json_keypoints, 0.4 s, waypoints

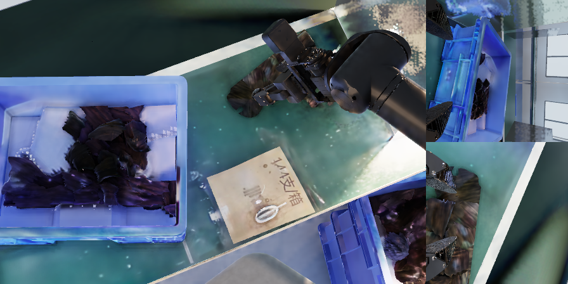R 558 -300 39, 49 18 -85, 43 -90 6, 70. L 259 232 190, 95 -12 -29, -12 -99 3, 92. Camera 134 2 1101, 30 -12 -95, -38 -93 0
{"right": {"points": [499.9, -321.4, 141.4, 539.2, -259.4, 36.4, 577.6, -340.2, 41.3]}, "left": {"points": [144.7, 246.7, 225.2, 251.9, 176.3, 191.9, 265.2, 287.9, 188.8]}}

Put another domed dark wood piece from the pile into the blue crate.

{"right": {"points": [513.2, -344.1, 147.0, 508.4, -284.1, 33.3, 588.2, -329.0, 43.7]}}
